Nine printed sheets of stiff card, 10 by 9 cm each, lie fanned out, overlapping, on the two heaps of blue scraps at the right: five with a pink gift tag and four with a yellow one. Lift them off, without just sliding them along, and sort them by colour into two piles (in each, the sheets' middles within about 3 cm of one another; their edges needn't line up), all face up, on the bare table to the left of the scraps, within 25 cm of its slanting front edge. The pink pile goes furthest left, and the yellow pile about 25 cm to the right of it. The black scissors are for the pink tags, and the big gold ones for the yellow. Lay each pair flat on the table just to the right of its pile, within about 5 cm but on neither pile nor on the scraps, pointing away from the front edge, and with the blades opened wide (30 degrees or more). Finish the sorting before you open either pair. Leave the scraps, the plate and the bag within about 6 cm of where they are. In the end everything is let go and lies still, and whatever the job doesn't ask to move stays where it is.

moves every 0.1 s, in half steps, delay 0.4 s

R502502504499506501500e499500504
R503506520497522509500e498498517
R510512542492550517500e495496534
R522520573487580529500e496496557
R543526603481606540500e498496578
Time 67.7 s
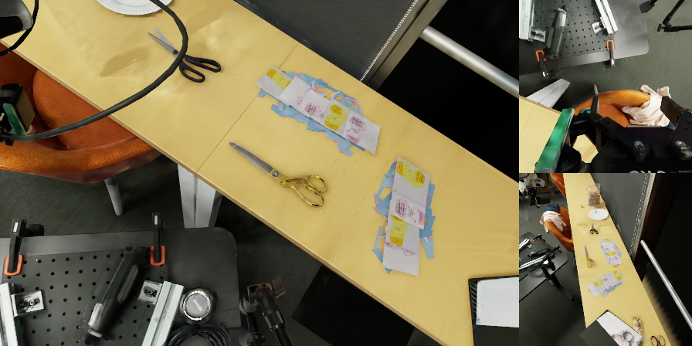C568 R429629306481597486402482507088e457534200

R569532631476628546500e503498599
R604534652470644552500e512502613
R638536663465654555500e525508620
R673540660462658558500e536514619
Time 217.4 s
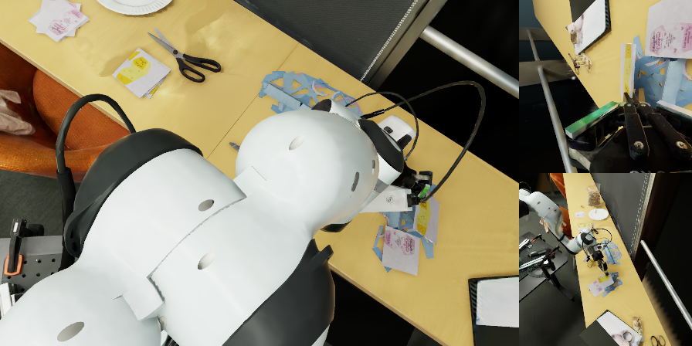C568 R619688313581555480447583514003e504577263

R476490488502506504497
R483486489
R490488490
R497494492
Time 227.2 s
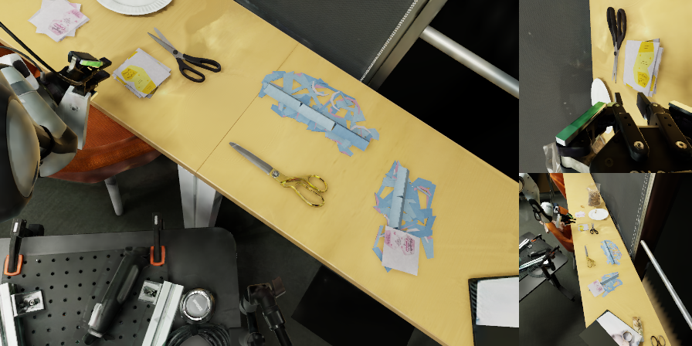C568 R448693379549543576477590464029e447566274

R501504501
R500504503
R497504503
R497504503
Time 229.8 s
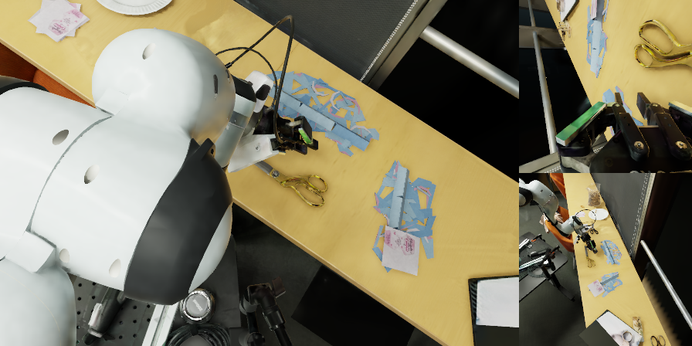C568 R565696337584552488448585503029e484572273

R574514435507530501500e532530498
R551512472506516500500e520524502
R528510499504506498500
R513510515
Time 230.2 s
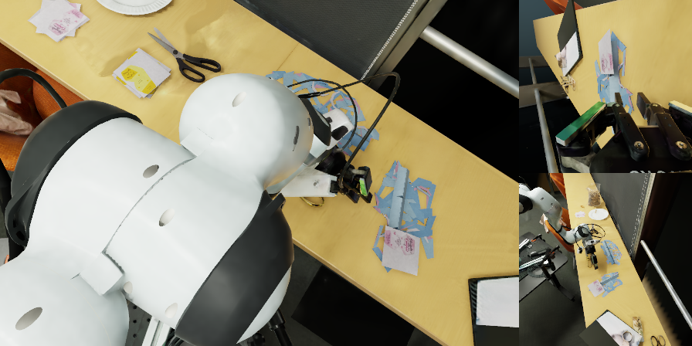C568 R593698309572557460449582525029e496576268

R509508520
R509506520
R510506518
R510506515
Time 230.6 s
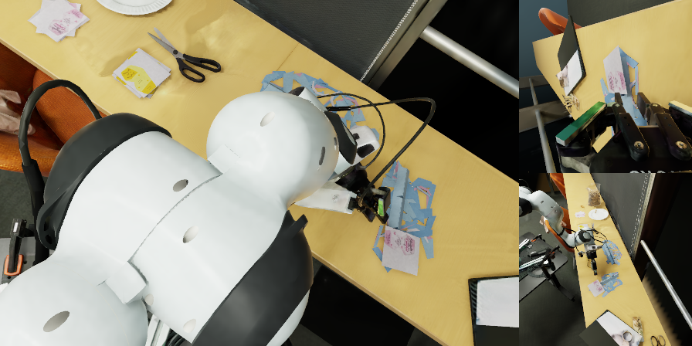C568 R598699303568558456450581530029e500577267

R509506511
R506504505
R504500501
hold
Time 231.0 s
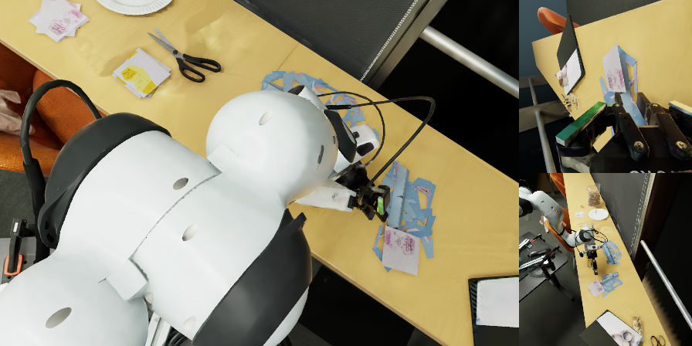C568 R599699305569558456451581530029e500578268

hold
hold
R497498497
R497498497
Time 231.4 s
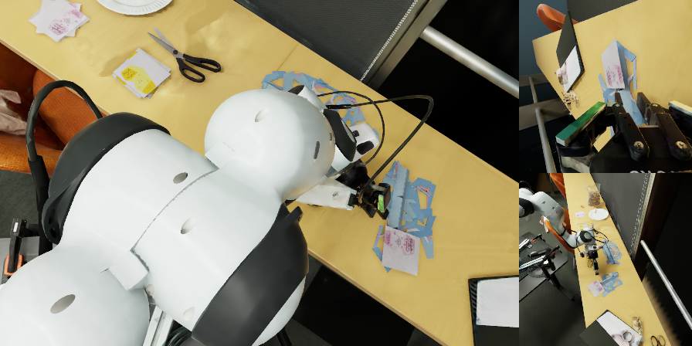C568 R600700306570558457451582530029e499579269

R497498497
R497498497
R497498497
R497498497
R497506492
R497514483
R496520475
R498526470
R499528469
R502528472
R513522474
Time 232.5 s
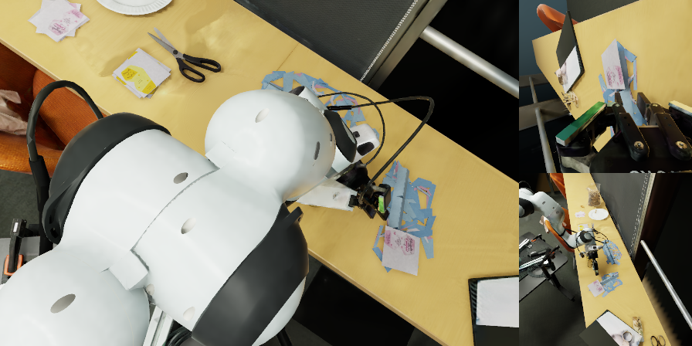C568 R600701305569558457450582530029e500579269

R525516477
R535512478
R539510479
R542510482
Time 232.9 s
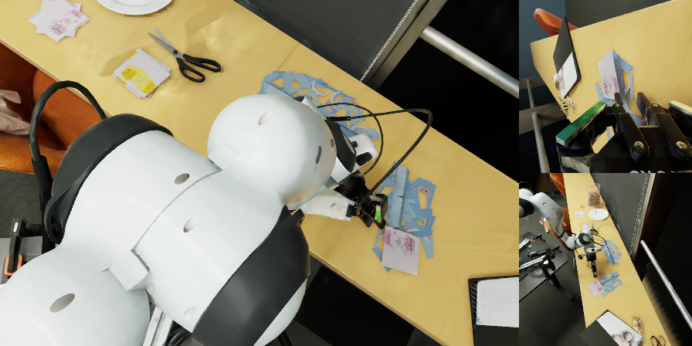C568 R599704300568559456450581531029e500579268

R542508485501496496500
R542508487498496496500
R542508490498494496500
R534508496498494496500
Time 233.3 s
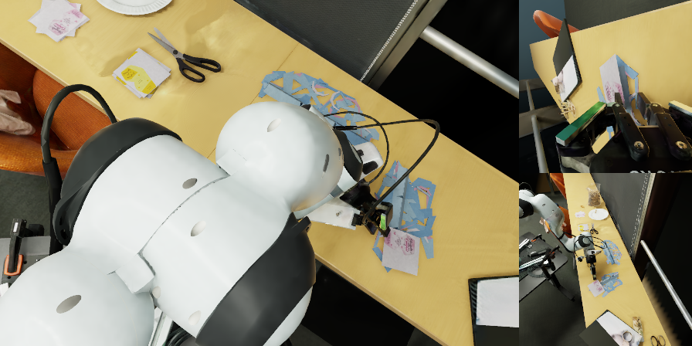C568 R603705296567559456450581531029e502580267

R527510501498494496500
R521508504498494496500
R519508507498494496500
R519506507498494496500
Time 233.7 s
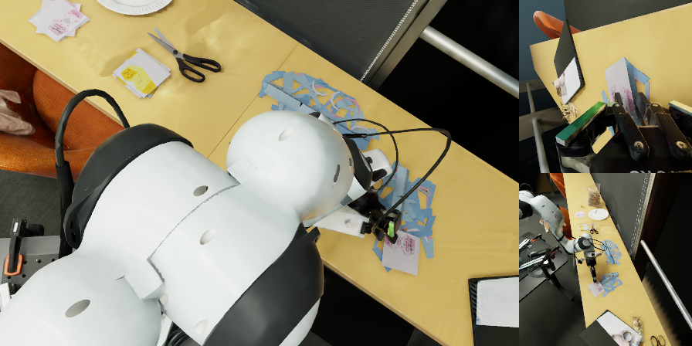C568 R606705294568559456450581532029e503580266

R519506507498494496500
R516508504
R511508502
R507502501501500499471
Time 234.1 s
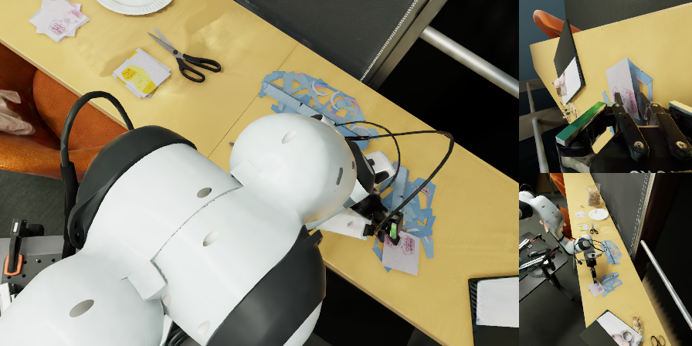C568 R607705293568559456450581531029e504581266

R504494501500502500471
R504476501501502501472
R504462498501502501488
R500458497502500504493
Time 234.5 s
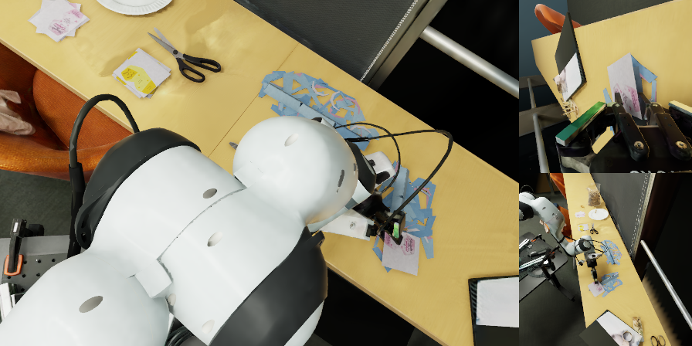C568 R609706294570557457451582529029e504582266

R496454493500500506495
R489440495500500506500
R480424495500500506500
R476406494499500507500
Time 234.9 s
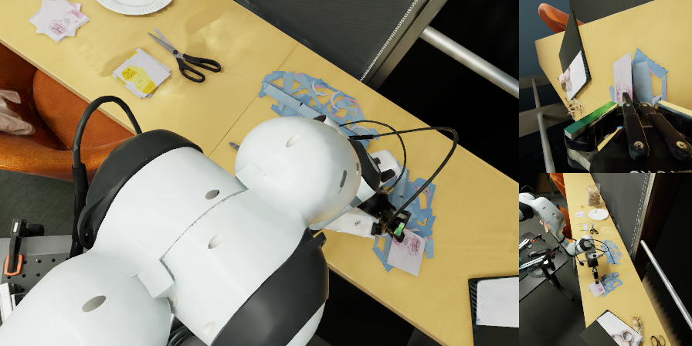C568 R613702294571556457453583530004e505582266

R473394488499500507500
R467414483497502509498
R464442477497504509498
R462470476497506509498
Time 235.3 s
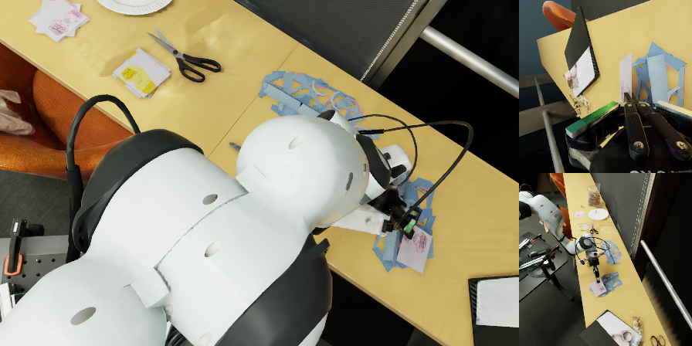C568 R615695295572555458454583530002e504578264

R462486476496506510498
R465490478497506509498
R468488481497506509498
R473484485497504506498
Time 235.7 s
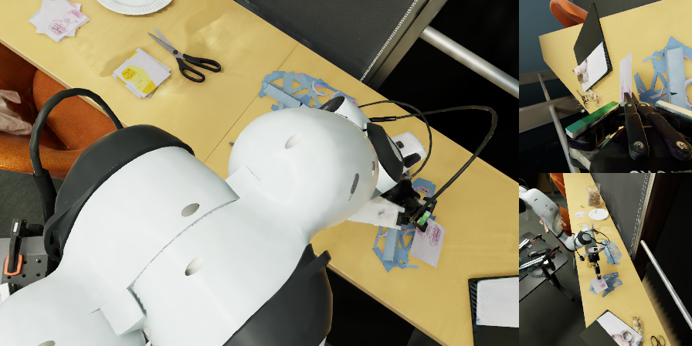C568 R616685296573555460453583530002e502573262

R480484489
R487488493
R496496496
hold
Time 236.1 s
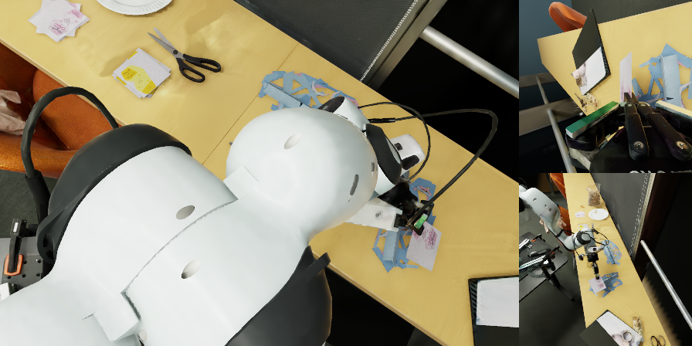C568 R613685294570557458452582530002e501571261

R504506501
R506506503
R506506503
R506506503
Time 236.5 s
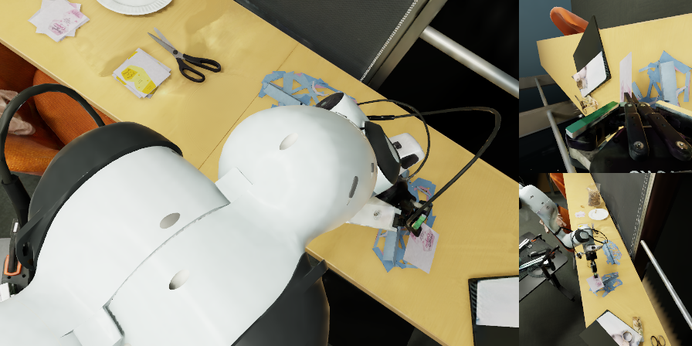C568 R611683293570558457451582530002e500568260

R506506503
R504504504
R504504504
R504504504
R479506519500494500498
R453506535499488499498
R434504547500482497498
R418500552498478496498
R411492551498476493498
R408484545501476493498
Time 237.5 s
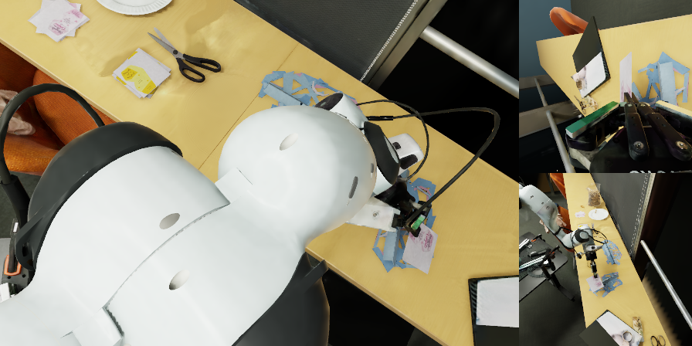C568 R609684294569558458450581530002e499568260

R406478541501478493498
R406474538503478494498
R409474535503478494498
R409474535501478493498
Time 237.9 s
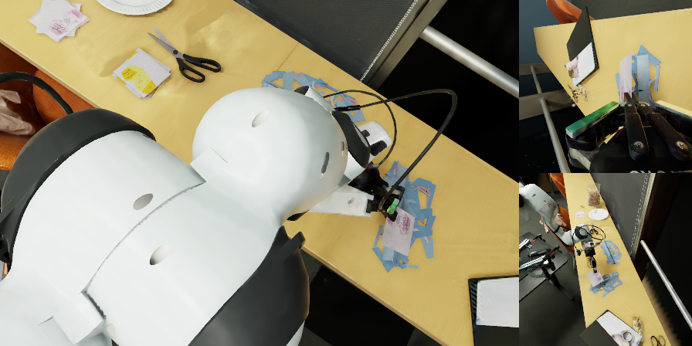C568 R598688304574557464448582522002e495567263

R408476534501478493498
R409476535501478493498
R408476537501478493498
R409476538501478493498
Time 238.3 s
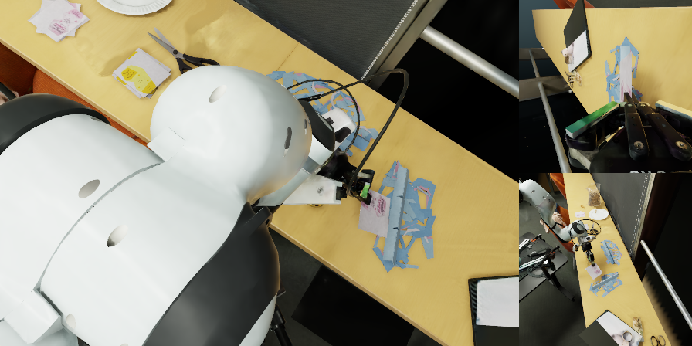C568 R585688312578556472446583517002e489564264

R411476537503478491498
R412476538503476491498
R412476535503476491498
R413476537501478493498
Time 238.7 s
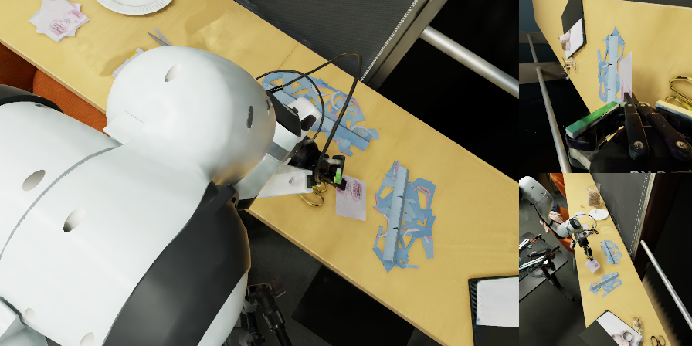C568 R572688319581555480446583511002e484562265

R413474537503478494498
R412474538504476493498
R415474538504476493498
R413476537504476493498
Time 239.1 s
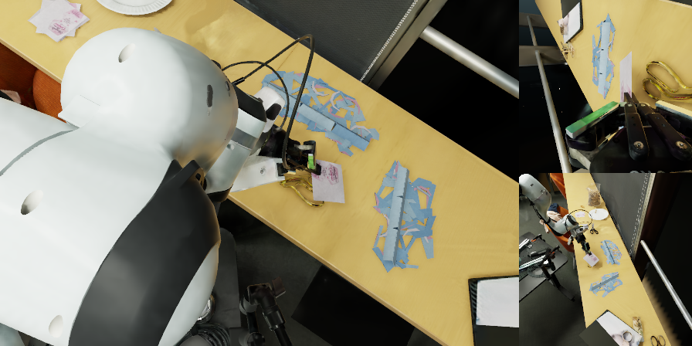C568 R560689326583554488446584504002e479560265

R413476537504478493498
R415476538504478493498
R413478539504476493498
R415478541504476493498
